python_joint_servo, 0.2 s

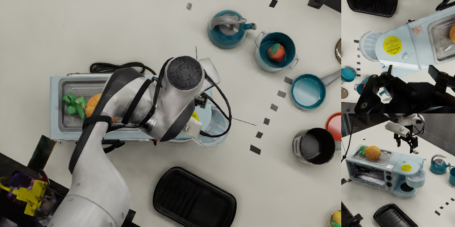R joints 0 14 -2 -106 1 120 -13, 614 -21 291, -2 0 -100, -18 98 1, 88. Camera 461 -66 1569, 8 3 -100, 49 -87 2
arm.servo_j([-0.004, 0.250, -0.036, -1.850, 0.020, 2.092, -0.219])
arm.gripper.move(0.088)

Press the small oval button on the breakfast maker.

arm.servo_j([-0.001, 0.232, -0.038, -1.867, 0.011, 2.097, -0.214])
